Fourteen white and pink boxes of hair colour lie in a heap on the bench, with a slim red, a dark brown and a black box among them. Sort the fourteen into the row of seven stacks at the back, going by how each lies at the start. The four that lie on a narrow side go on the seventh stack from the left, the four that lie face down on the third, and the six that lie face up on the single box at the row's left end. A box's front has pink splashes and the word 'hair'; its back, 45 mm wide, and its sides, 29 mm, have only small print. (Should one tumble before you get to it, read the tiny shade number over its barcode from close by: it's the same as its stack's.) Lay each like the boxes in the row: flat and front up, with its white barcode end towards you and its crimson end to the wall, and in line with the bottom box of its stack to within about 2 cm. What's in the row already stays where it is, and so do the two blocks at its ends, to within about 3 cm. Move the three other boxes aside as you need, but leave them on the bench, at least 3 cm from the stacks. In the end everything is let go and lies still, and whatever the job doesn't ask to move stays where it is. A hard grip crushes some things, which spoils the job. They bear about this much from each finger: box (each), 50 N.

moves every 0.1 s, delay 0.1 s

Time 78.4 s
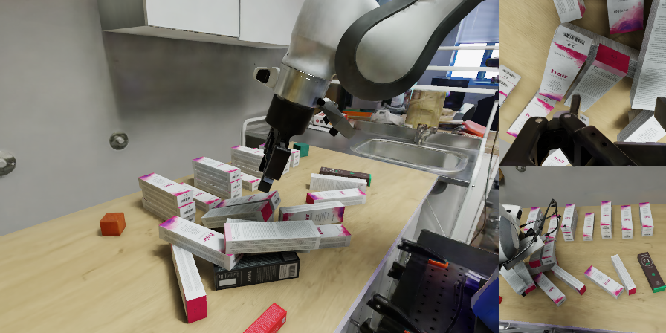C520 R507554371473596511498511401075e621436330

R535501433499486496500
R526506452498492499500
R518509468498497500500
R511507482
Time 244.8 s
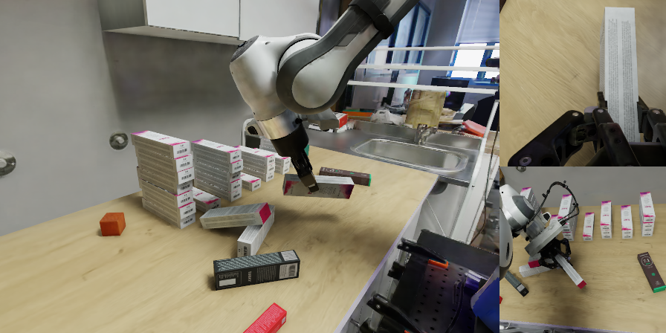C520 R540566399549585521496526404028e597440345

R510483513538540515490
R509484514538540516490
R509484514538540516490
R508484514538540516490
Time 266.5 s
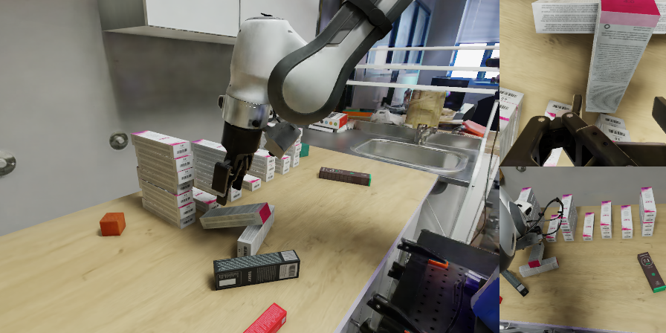C520 R488568383481598511461502408072e594441347

R501500502502502500500
R502499502503502500500
R502499502503502500500
R503499502
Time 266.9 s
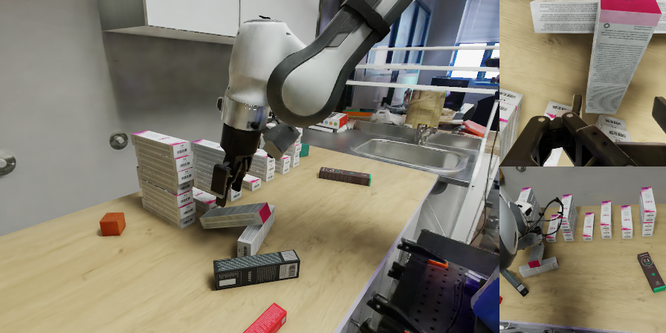C520 R488569383482598511461503408072e593441348

R502499501
R502499500
R502499500
R502499499
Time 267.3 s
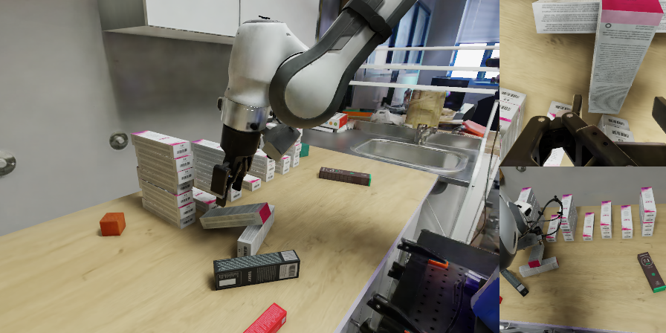C520 R488569384482597513459504409072e593441348

R502499500
R502499500
R503499500
R503499500
R503500499
R502500499
hold
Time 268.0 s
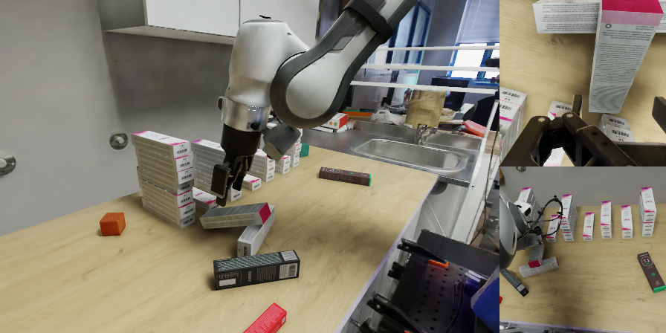C520 R488568384482597513459505409072e594441347

hold
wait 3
R498507501499501500500
R496514502499502499500
R495522503499503499500
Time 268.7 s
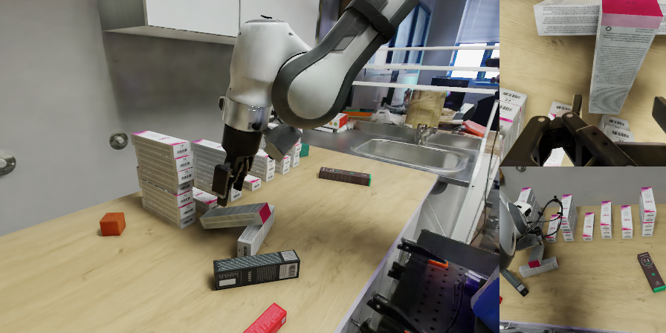C520 R489569384482597514459505409072e594441347

R492529504498503499500
R490533504498502500500
R488533505
R487530505
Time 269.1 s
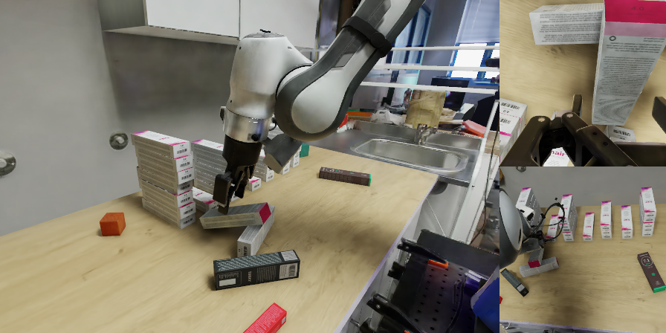C520 R489575384483597514457505410072e591443350

R486526504
R486520504
R487515504
R488510504499501500460
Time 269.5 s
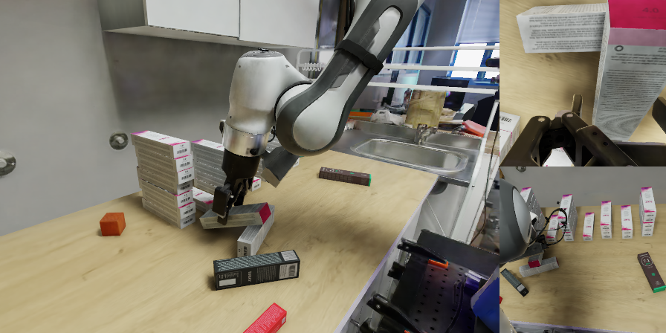C520 R489581385482598513457505410072e587445354

R489507503499501500460
R490506503499500500460
R490505503499500500460
R491505503499500500460
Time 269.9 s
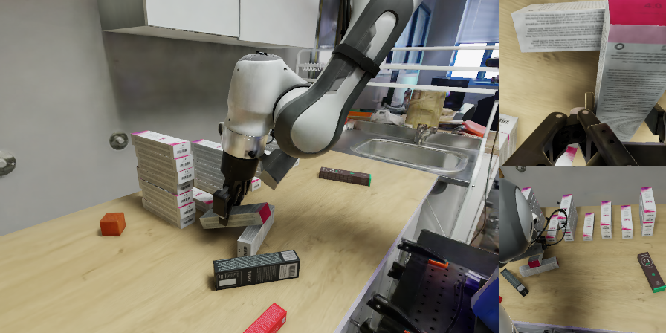C520 R488582385482598513457504410048e586446355

R492506503499500499460
R495505502499500499460
R498504501500500499460
R501504500
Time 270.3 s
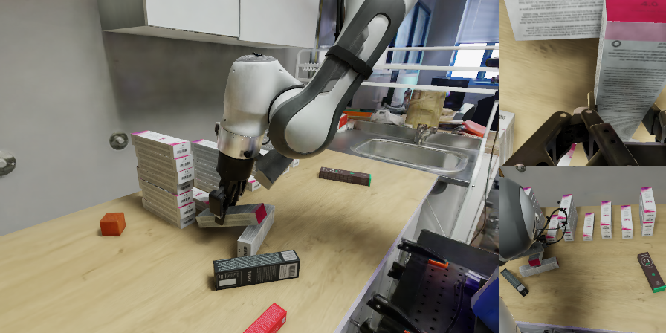C520 R485582386482597513457504410045e584447356

R503503499
R504503499
R504503499
R504497499
R504490499
R508475500500498495490
R511459501500495492490
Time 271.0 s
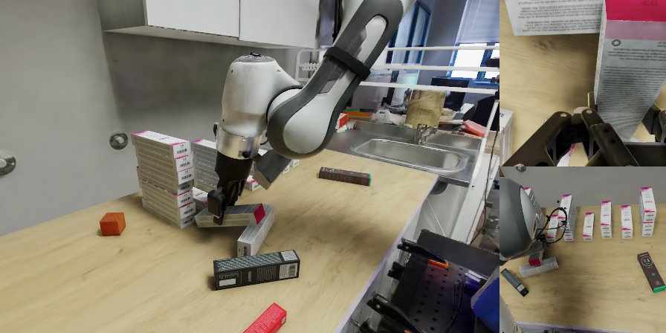C520 R485582386482598513457504410045e584447356

R522445505501487482490
R532435509502479473490
R545438514502473465490
R552445516501469461490
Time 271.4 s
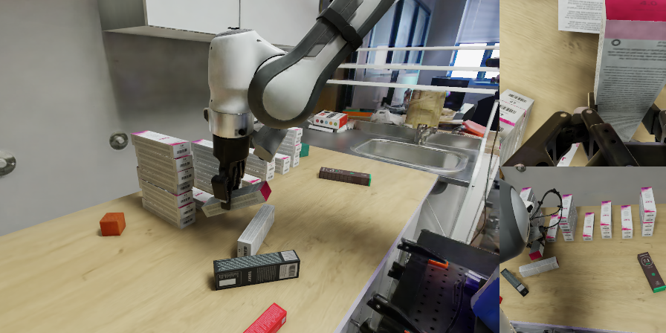C520 R490571389501599515471514405045e587445353

R557459518500468458490
R560470522501466457490
R560481523501466456490
R558488522500466456490
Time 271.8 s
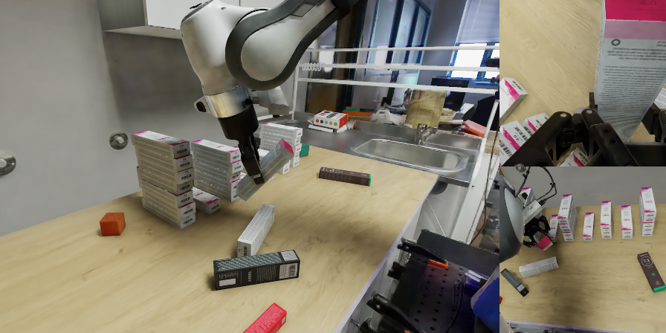C520 R508559396537590524510522403045e587444351

R554500520500467457490
R551508519500468458490
R541520514499474465490
R534529509499479472490
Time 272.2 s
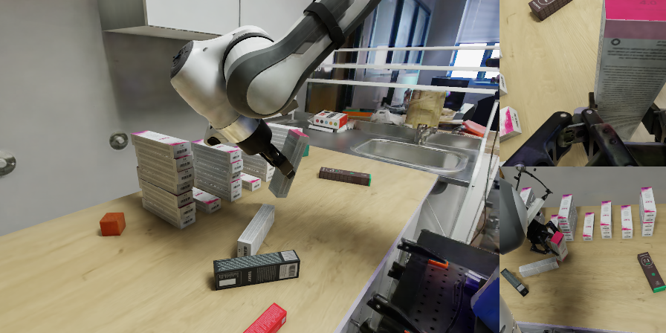C520 R524560403561567543547512413045e581448354

R524527504498486482490
R516522501498491489490
R511509499498495494490
R507499499498497496490
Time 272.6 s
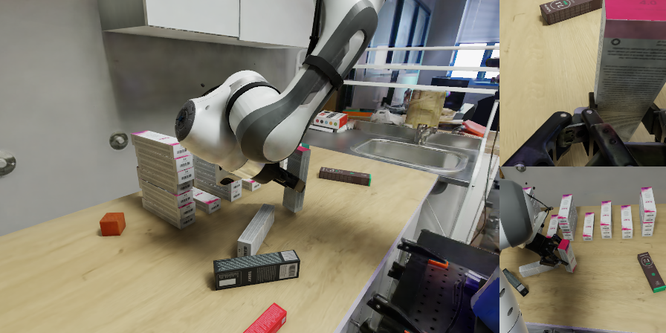C520 R530570405566555551560503420045e575453358

R505493498498498498490
R505491497
R505491497
R505491497
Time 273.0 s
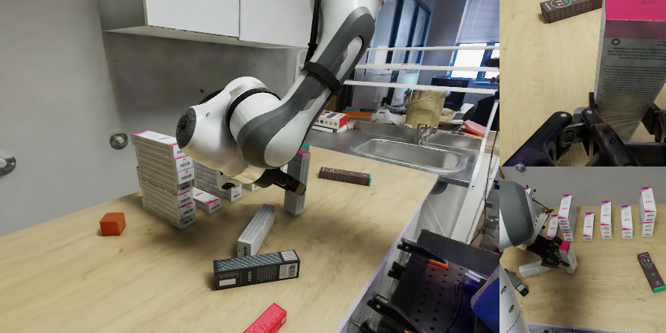C520 R530572406566554552561502421045e574454358

R505491497
R505492497
R505494497
R505497496
